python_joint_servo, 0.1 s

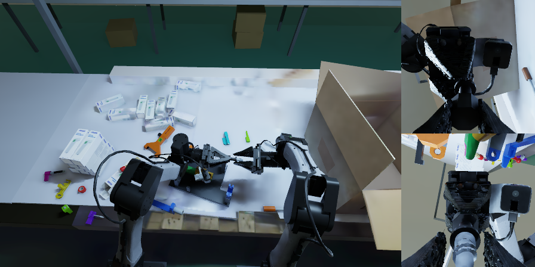R joints -10 111 83 -71 -76 68, 366 -124 198, 13 96 -24, -97 8 -22, 34. L joints -21 120 64 55 75 103, 369 -83 189, -10 -100 1, 21 -3 -98, 23. Camera -53 -8 872, 62 3 -78, 4 -100 -1
right.servo_j([-0.171, 1.936, 1.453, -1.232, -1.324, 1.193])
right.gripper.move(0.034)
left.servo_j([-0.361, 2.086, 1.119, 0.961, 1.304, 1.797])
left.gripper.move(0.023)

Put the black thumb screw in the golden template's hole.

right.servo_j([-0.206, 1.952, 1.486, -1.364, -1.321, 1.097])
right.gripper.move(0.033)
left.servo_j([-0.361, 2.086, 1.119, 0.960, 1.304, 1.797])
left.gripper.move(0.000)
